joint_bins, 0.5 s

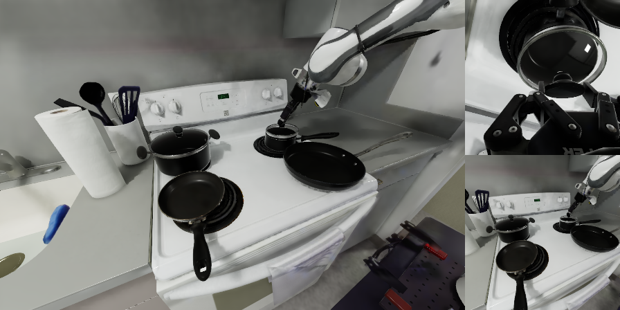R joints -27 14 30 -114 8 148 -33, 687 47 136, 36 19 -91, -47 88 0, 63. Camera 185 567 407, 75 -38 -55, -48 -88 -4

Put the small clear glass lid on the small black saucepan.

125 130 132 120 137 147 118 65
